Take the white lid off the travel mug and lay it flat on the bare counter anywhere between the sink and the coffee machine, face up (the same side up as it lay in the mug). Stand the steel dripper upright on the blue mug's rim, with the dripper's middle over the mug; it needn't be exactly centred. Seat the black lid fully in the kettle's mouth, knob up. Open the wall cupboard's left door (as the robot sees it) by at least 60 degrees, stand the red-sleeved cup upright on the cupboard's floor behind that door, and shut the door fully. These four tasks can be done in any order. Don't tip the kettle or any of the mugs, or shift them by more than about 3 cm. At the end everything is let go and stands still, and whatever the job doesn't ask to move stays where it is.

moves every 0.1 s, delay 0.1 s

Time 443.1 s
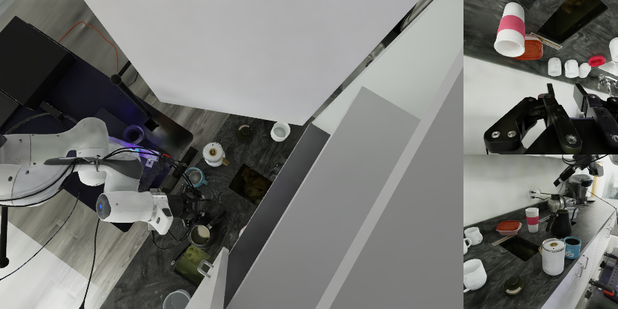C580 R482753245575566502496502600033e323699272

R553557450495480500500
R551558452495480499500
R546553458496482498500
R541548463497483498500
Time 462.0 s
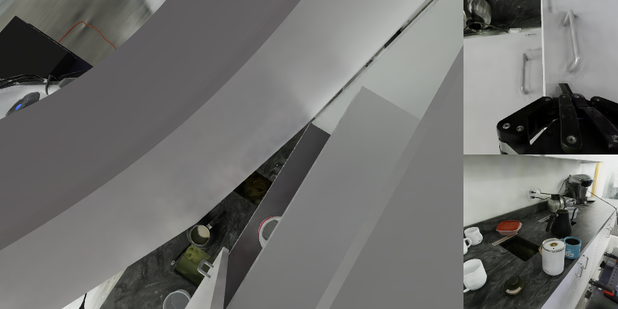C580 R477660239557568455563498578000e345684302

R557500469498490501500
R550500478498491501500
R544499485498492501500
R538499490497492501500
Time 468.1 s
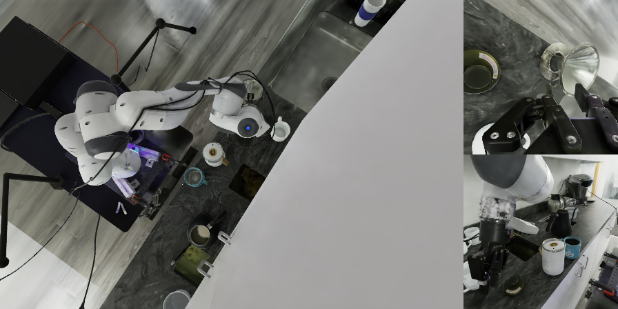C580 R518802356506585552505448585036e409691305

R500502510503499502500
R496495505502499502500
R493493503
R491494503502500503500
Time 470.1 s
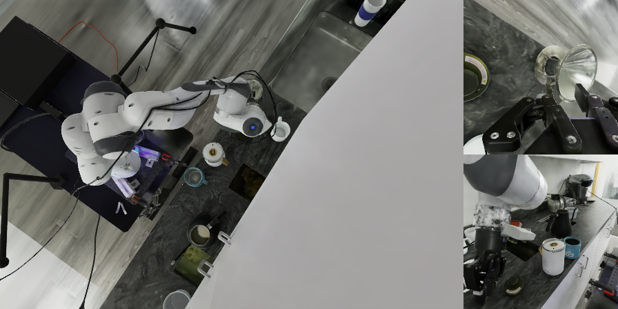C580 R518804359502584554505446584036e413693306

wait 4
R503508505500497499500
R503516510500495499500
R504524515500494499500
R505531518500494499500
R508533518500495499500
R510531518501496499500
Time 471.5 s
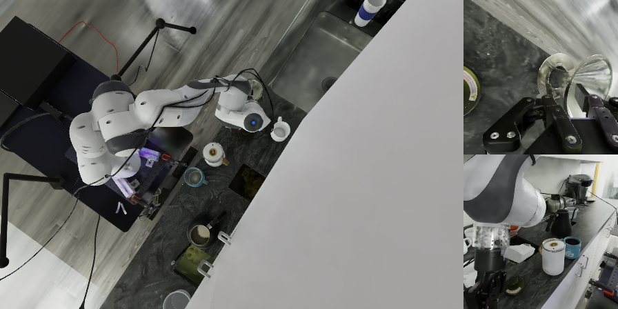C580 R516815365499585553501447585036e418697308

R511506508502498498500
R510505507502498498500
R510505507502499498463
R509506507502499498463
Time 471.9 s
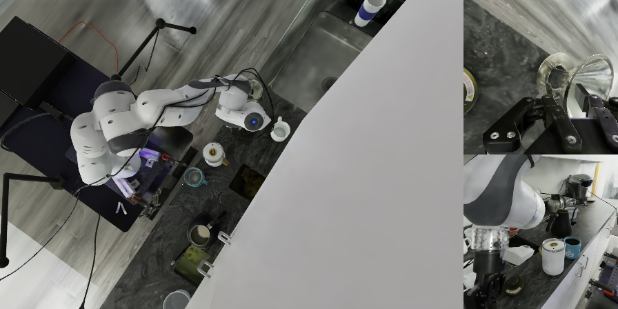C580 R517816366499585553501447585035e419698309

R508506506502499499467
R506504505502499499477
R504502503501500500486
R501501501501500500491
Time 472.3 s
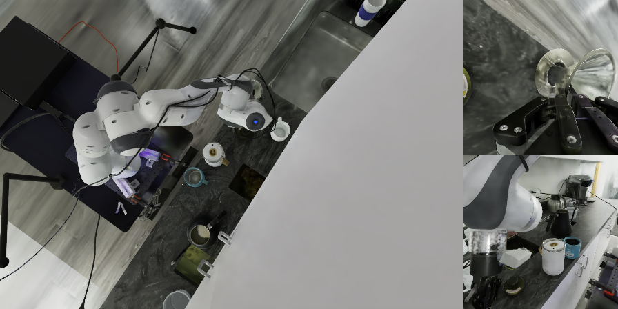C580 R519817367499584554499446584009e421699309

R499488500500500500491
R498475499500500500491
R492457490500499501492
R485440480500498501492
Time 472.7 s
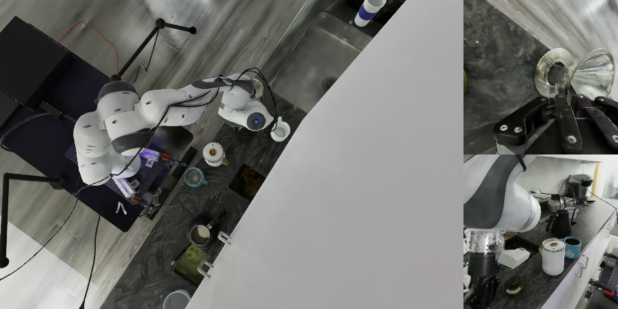C580 R520815368500584555498445584009e419698308

R471429462499496502492
R460425446498494502492
R448433431498494503492
R439443423498493503492
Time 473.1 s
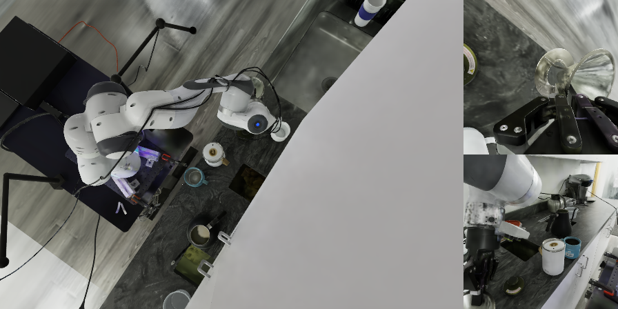C580 R518799361499583556495444583009e413693305

R434456419498492502492
R431464419497492502492
R430470420497492502492
R430472422497492502492
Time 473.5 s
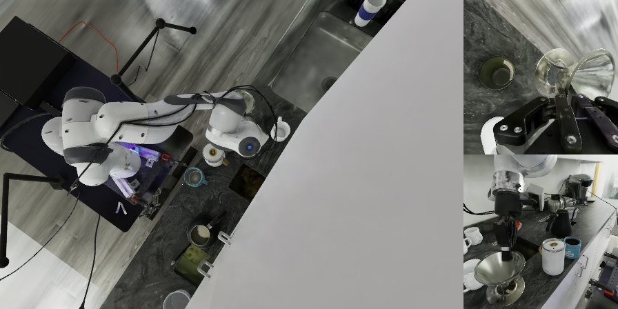C580 R506786338495583556489444582009e399685298

R431472423498492502492
R432472423498492502492
R432472423498493501492
R433473424498493501492
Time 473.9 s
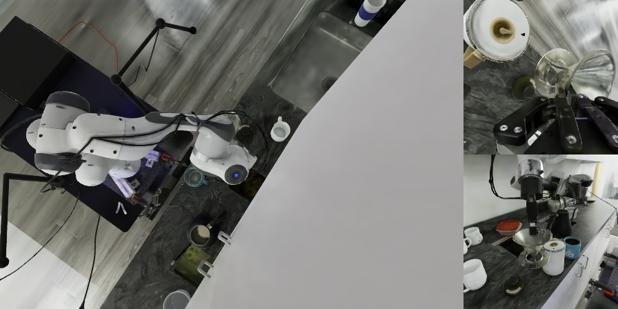C580 R493780315491583555483445582009e387682293

R432477425498492501492
R432481426499492502492
R434494428499492502492
R436506429499492502492
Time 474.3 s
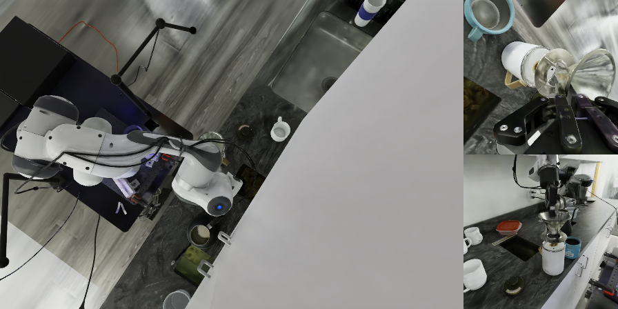C580 R478774292487584554477445580009e379680290

R443521441498492502492
R449531452499493503492
R459529468499494503492
R469525477499495503492
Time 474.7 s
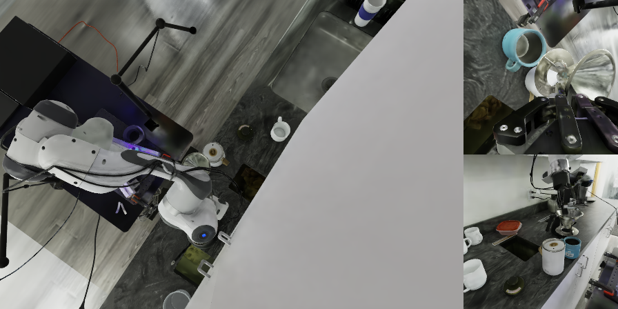C580 R464781272484583553471445578009e377680288

R479516485498497502492
R485508491497498502492
R487503494497499502492
R487500495497499502492
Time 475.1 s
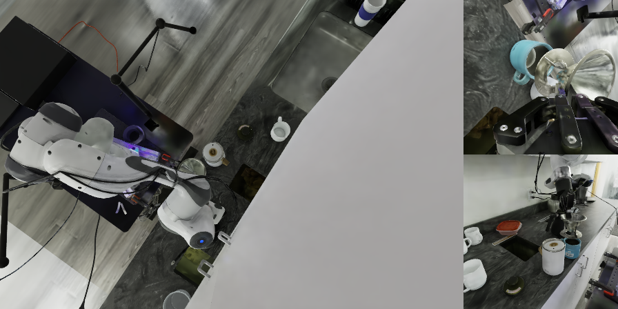C580 R462785270482583553470444577009e378681287

R488499495497499502492
R488499495497499501492
R489499497
R491498499
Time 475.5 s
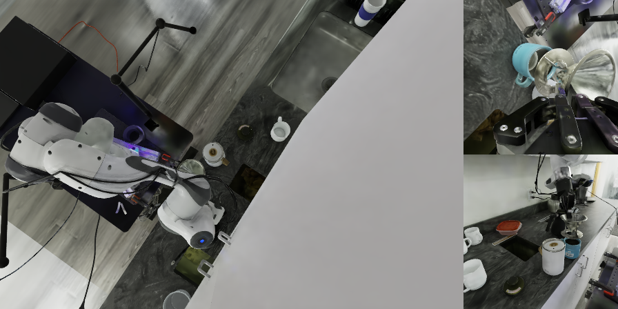C580 R461786269481584551470445578009e378680287

R493497501
R496497502
R498497502
hold
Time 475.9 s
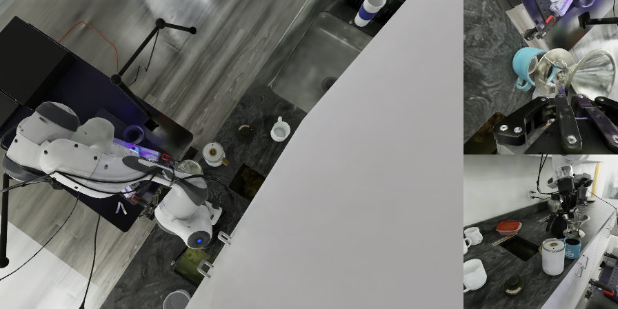C580 R459785268481584551470446578009e376680287

hold
R502501500
R502502499
R502502499
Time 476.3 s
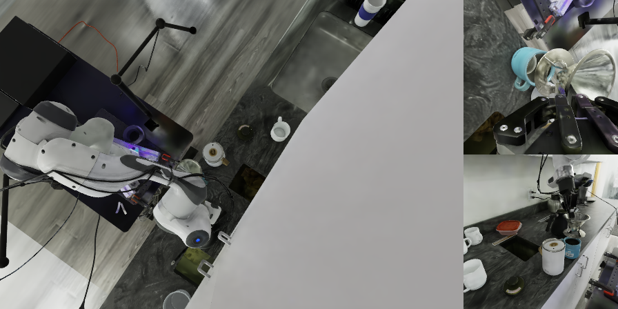C580 R459785269481584551469446578009e375680288

R502502499
R501501499
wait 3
R502512498
R503523497
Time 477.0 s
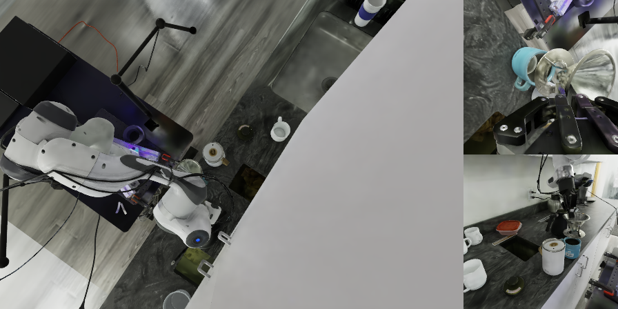C580 R459785269481584551470446579009e376680288

R502529498
R501531499
R501525501
R502519502
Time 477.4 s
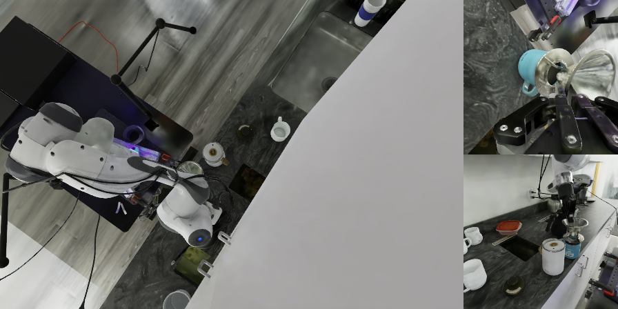C580 R459793267480585549472447580009e379681287

R503511503502499498492
R504505503502499497492
R504502503502499497492
R503502503502499497492
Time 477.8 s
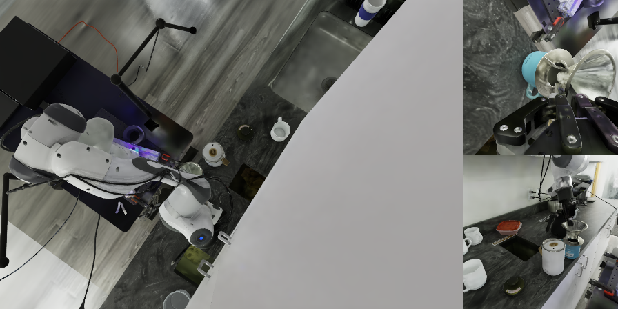C580 R459796267480585549472447580009e381681286

R503502503502499498492
R503502503502499498492
R503502504502500498492
R502502503
R501502503
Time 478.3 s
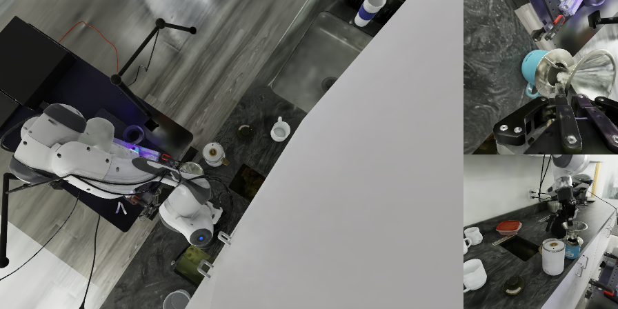C580 R459796267481585549470447579009e381681286

R500502502
R500502501
hold
hold
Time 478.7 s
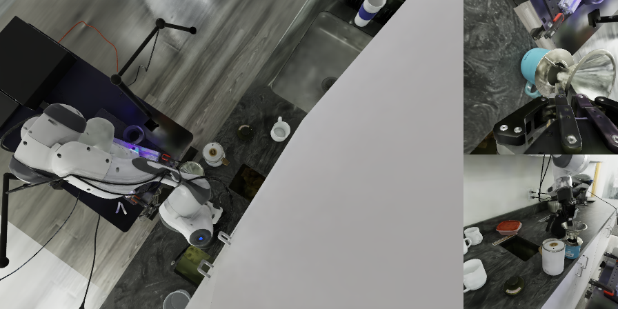C580 R460796268481584550470446579009e381681286

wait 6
R499501500500500500521
R499501500500500500521
R499501500500500500520
R501498499500500500511
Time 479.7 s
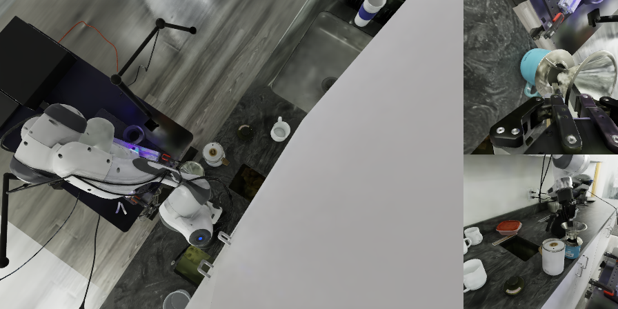C580 R459798268481584551471446579027e381681286

R505484492
R508472485
R509456483499498499500
R507445484499496499500
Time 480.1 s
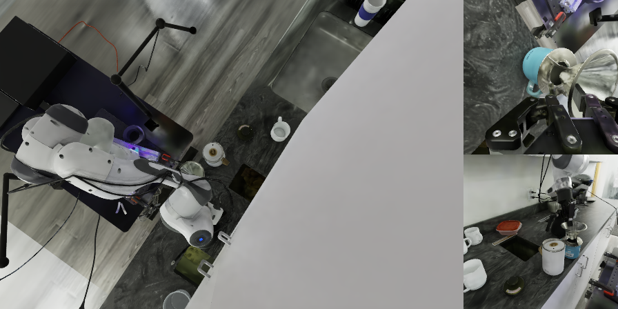C580 R461796267482584550470447579029e382681286

R504443504495491498500
R501446523491485497500
R503462549487480495508
R506477568484477494508
